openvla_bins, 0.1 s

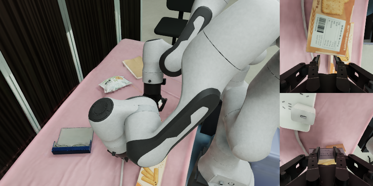R 54 99 892, 0 95 30, 95 9 -29, 32. L -32 244 724, 19 62 76, 95 7 -30, 32. Camera 827, 0 -72 -69

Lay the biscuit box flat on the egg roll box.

131 135 121 127 129 129 96 130 135 121 129 129 129 96
